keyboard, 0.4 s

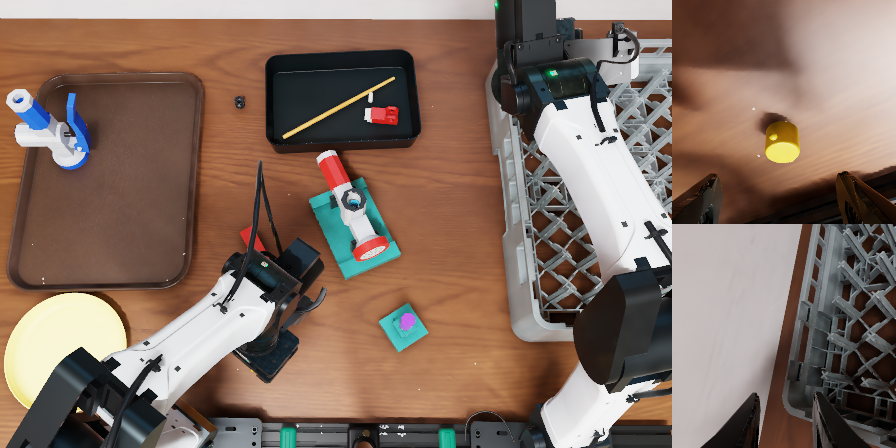R 309 637 473, 58 53 62, 19 65 -74, 24. L -124 849 96, -16 97 -20, 79 0 -61, 53. Camera 898, 0 94 34, 100 0 0

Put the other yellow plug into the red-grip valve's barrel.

L> a3 f14 s2
